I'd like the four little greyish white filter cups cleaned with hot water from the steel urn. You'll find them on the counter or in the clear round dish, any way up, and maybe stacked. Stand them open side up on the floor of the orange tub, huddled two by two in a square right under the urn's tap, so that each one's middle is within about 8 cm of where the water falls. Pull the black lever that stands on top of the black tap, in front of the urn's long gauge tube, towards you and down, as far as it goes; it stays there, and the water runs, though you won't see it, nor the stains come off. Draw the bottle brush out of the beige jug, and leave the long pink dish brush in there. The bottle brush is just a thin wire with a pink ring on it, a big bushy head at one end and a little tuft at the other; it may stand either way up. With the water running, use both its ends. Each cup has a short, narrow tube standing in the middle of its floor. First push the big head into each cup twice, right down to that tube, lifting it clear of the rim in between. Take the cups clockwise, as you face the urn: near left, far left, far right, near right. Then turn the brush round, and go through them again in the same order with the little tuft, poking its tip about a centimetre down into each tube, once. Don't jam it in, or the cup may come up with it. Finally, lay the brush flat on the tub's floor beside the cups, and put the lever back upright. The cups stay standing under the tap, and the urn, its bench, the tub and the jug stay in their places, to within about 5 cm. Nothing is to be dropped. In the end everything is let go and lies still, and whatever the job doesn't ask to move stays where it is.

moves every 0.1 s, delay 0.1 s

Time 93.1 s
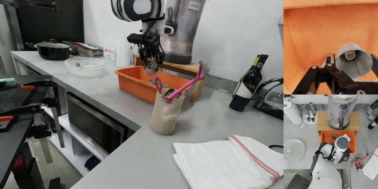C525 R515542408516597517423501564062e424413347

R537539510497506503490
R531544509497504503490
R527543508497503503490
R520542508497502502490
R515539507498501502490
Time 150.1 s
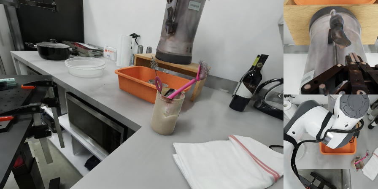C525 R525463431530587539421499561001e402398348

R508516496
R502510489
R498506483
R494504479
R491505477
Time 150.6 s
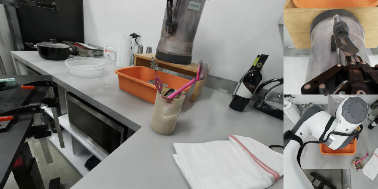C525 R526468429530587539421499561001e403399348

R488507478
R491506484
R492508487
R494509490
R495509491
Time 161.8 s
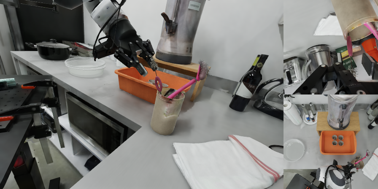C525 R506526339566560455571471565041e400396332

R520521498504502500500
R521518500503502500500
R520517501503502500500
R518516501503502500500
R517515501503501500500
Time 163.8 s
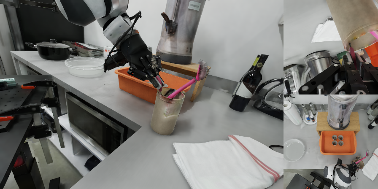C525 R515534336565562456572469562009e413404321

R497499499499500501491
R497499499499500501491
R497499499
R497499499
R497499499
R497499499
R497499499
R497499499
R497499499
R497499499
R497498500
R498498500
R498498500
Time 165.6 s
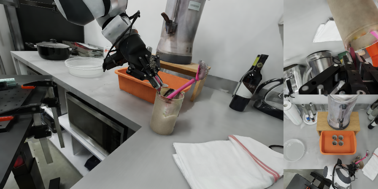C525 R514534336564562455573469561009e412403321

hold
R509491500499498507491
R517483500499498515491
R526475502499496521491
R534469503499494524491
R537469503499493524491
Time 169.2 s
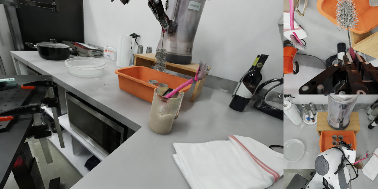C525 R518493386564577504497497600009e388393340

R507519548499475499491
R506518549499477499491
R504519551499479499491
R506515541500483499491
R506516541500483499491
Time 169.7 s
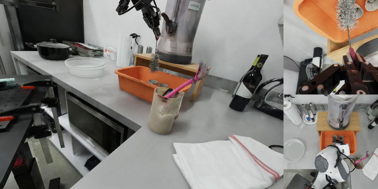C525 R515500401561577518473498596009e399396334

R506517540499484498491
R505518540499484498491
R505518539499485498491
R508514528499488499491
R511516520499490498491
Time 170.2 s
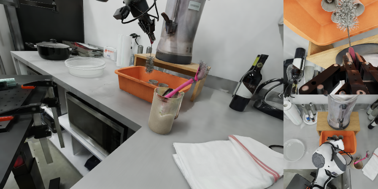C525 R511505414557577527460498592009e406399332

R513517514499492498491
R513519512498493498491
R513519512499493498491
R513518512498493498491
R513517511498494498491e524515501
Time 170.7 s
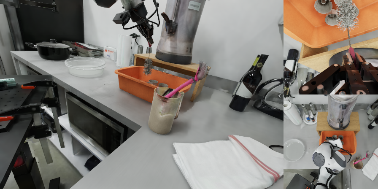C525 R510509417556577530457497590009e411401332

R513516510498494498491e523515502
R513516510498494498491
R512514510498494497491
R512512509498494497491
R513510507498495498491
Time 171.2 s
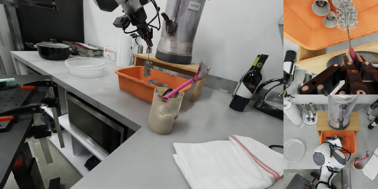C525 R510513419556577530455497589009e413403333

R513509506498495498491
R513508505498495498491
R513508505498495498491
R511508505498495498491
R508508504499496499491
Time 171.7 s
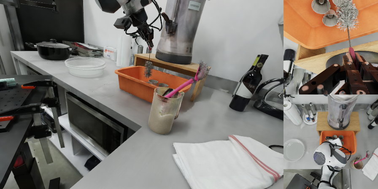C525 R511513420556577531454498589009e415404333

R505507503
R502504501
hold
R498497499
R498496498
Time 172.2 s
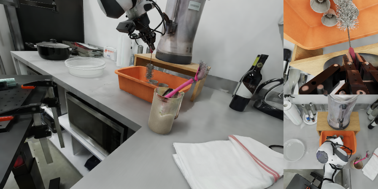C525 R514516421555577533451498587009e419407332

R498496498
R498496498
R498496498
R498496498
R498497498
R497498498
R496500498
R496501498
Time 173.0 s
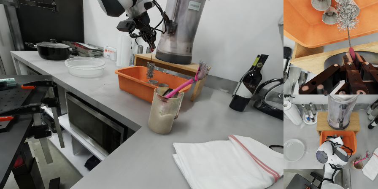C525 R514515421556576532451499587009e418407332

R496502498
R497502499
R498501499
hold
hold
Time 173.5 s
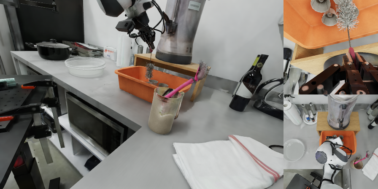C525 R513515421556577532451499587009e418406332

hold
hold
R500507498
R499515497500500499491
R499521496
R499524497501500499491
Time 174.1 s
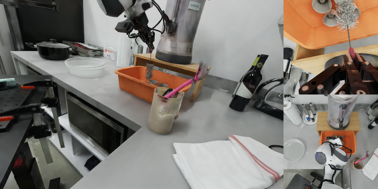C525 R512516420557576531452501587009e418406332

R501523499
R502523502
R503521504502499502491
R503520505502498502491
R504518506503498502491
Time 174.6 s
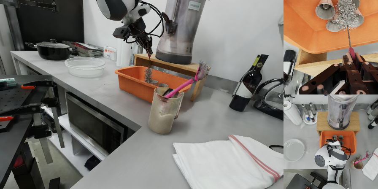C525 R511522417558575530452502588009e420407332

R505517507503498502491
R506517507503499501491
R506514508503499501491
R506511509503499501491
R506508509503499502491
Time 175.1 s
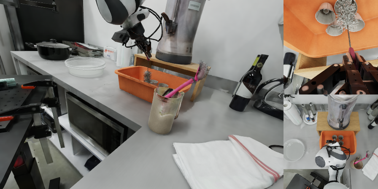C525 R510526417558576530452502588009e422409331

R507506508503498501491
R507506508503498501491
R506506508503498501491
R505507507503499502491
R503507505
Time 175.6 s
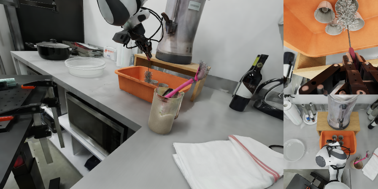C525 R511526418558575531452501588009e423410331

R501505504
R499503502
R497502501
R496502500
R496502499
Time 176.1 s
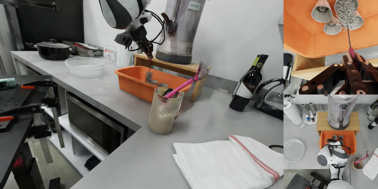C525 R513527419558575532452499588009e426413329

R496502499
R496502499
R496502499
R497502499
R497502498
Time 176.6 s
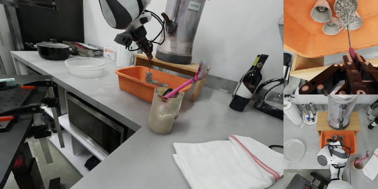C525 R513527419557575533451499587009e426413329

R498502498
R498502498
R498502498
R498502498
R498501498
R498487498
R499472499
R499457499
R501444498
R503450497498501496491
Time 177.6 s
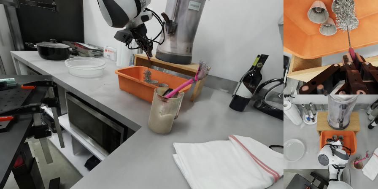C525 R512524420554577535450495587009e424411330

R502461495497502495491
R501484496497502496491
R501503497498502497491
R503513499499502498491
R506516501499502497491
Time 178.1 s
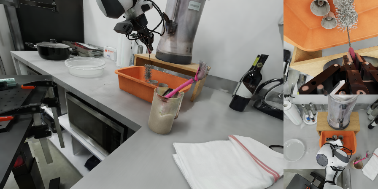C525 R511518419555577534450498586009e419407331

R510515503500502497491
R512511506500502497491
R514505507501502497491
R515501508501502496491
R515499508501502496491
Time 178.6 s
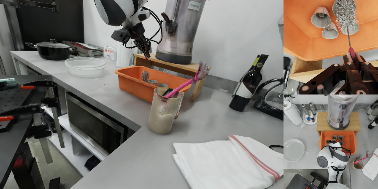C525 R509526417553578533449498586009e422409330

R514500508501503496491
R513502508501503496491
R512503507500503496491
R512502507500502497491
R511502506500502497491
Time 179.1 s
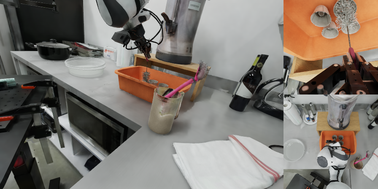C525 R509527418555577533450498586009e423411330

R511502505500502497491
R511502505500502497491
R511502505500502498491
R511501505500502498491
R511501505500502498491
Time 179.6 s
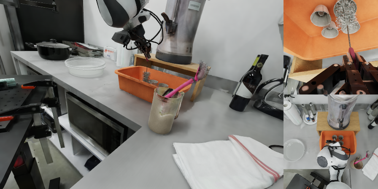C525 R510527418555577533449499586009e424411330

R511501505500502498491
R509494504500502498491
R507486503500502498491
R506476502500502498491
R506465502500502498491
R506454502500501497491
R505444500500501497491
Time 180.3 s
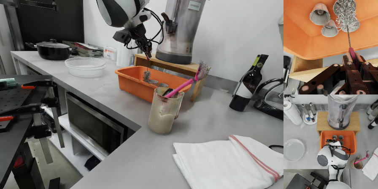C525 R511525419554577533451497587009e423411331

R511453509500501495491
R515466518500501493491
R512478518500501494491
R517485522501502495491
R522488523501502495491
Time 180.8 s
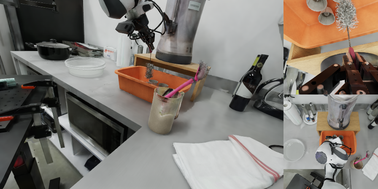C525 R513516423556575534450498586009e420408333

R525490524502502495491
R523491522502502495491
R519491517502501496491
R516490511502501496491
R515493508501501496491
